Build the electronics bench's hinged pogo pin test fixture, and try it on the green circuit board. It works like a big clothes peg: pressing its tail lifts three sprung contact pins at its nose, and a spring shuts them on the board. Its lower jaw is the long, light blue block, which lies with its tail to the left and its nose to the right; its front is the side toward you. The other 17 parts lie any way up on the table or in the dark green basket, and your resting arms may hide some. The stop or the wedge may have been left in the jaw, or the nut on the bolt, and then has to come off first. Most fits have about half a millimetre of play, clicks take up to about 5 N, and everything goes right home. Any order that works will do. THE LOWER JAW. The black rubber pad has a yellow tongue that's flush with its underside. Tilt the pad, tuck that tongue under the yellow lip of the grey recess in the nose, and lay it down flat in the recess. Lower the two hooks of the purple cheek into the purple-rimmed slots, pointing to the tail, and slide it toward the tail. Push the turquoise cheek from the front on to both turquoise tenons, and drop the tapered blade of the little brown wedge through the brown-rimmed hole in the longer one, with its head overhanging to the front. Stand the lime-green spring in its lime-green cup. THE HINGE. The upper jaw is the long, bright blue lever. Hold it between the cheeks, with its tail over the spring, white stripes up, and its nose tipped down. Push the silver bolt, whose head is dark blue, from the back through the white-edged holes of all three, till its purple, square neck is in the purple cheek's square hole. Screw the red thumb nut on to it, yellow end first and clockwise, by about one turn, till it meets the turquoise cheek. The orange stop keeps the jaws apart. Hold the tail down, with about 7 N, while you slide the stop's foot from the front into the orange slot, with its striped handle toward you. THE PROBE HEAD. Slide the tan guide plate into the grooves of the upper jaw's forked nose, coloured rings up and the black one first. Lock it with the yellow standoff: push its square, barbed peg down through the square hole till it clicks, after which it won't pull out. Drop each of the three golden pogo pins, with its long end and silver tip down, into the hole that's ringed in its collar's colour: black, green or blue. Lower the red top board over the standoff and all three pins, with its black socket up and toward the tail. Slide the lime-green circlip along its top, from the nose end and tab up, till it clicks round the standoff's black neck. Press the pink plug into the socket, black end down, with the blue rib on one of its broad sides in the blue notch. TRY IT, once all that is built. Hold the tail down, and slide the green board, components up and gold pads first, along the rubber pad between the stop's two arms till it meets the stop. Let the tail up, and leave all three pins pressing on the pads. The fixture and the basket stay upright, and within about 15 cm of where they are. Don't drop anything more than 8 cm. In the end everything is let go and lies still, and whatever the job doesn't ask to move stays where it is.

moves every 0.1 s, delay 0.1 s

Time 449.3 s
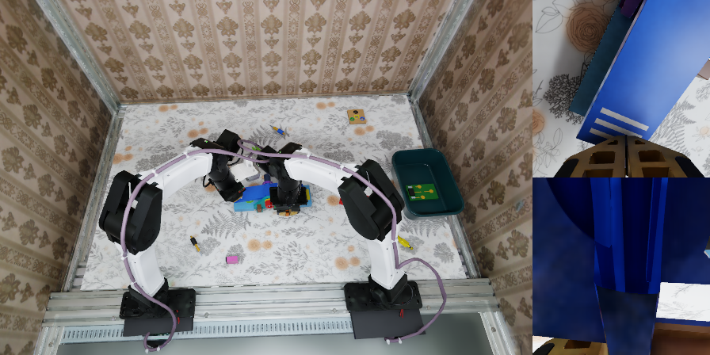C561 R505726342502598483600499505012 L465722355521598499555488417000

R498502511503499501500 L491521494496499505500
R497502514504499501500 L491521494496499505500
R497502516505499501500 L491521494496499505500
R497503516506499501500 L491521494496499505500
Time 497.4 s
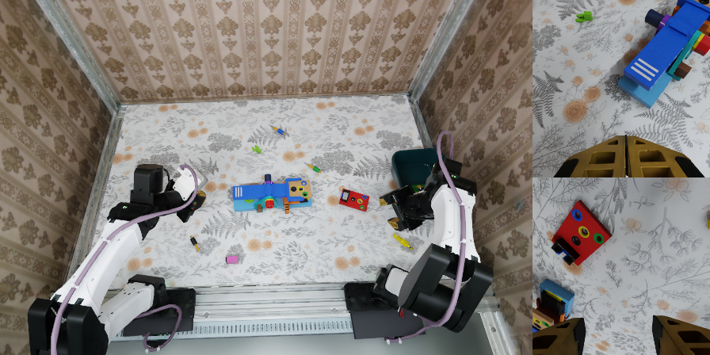C561 R573709333468592524531534411045 L445701347554567551569500428000

R513515484484529499500
R514515483484529500500
R514515483484529500500
R513514483485529499500
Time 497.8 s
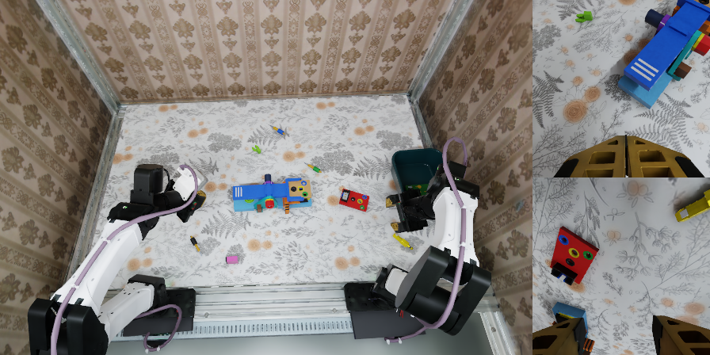C561 R576710332472593523510527404045 L445701347554567551569500428000

R512514483485529499500
R512515483485530499500
R513515483485530499500
R513515483485530500500
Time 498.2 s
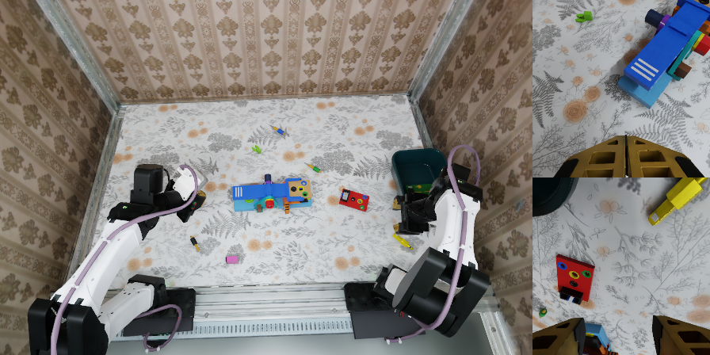C561 R579711330477595522483518403045 L445701347554567551569500428000

R513514483486530499500
R512514483486529499500
R511515483486528499500
R511515483486527499500
